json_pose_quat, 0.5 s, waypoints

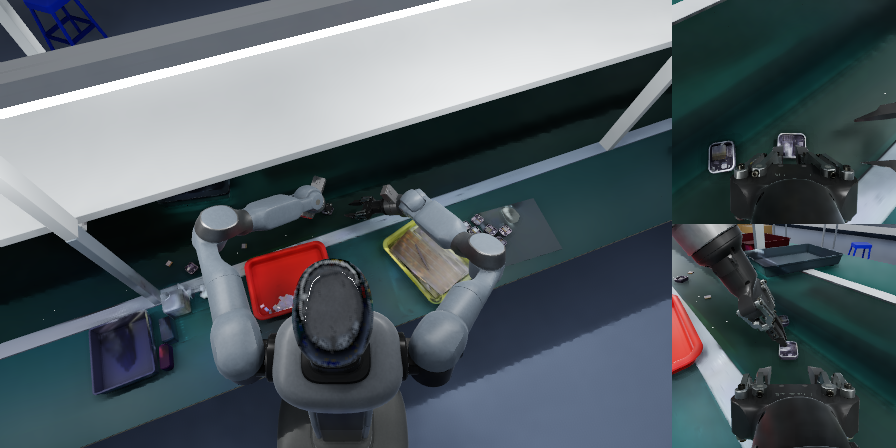R 639 -42 63, 27 77 -58, 94 -34 0, 51. L 664 51 36, 43 -15 -89, -33 -94 0, 17. Camera -168 -18 1362, 50 2 -87, 0 -100 -2
{"right": {"position": [0.639, -0.042, 0.063], "rotation": [0.265, -0.727, -0.510, -0.375], "gripper": 0.051}, "left": {"position": [0.664, 0.051, 0.036], "rotation": [0.039, 0.958, -0.165, 0.230], "gripper": 0.017}}

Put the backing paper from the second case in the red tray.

{"right": {"rotation": [0.264, -0.727, -0.511, -0.375], "gripper": 0.052}, "left": {"position": [0.662, 0.053, 0.038], "rotation": [0.043, 0.958, -0.170, 0.229], "gripper": 0.014}}
